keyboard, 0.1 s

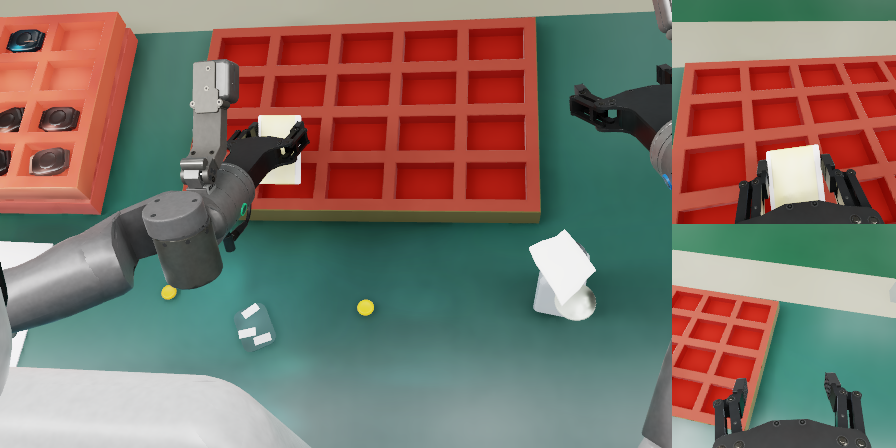R 174 650 437, -13 57 81, 99 -1 16, 72. L -200 779 504, 21 55 81, 98 -13 -16, 51. Camera 874, -15 89 43, 99 16 0

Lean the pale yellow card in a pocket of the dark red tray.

L> f6 s1 x6
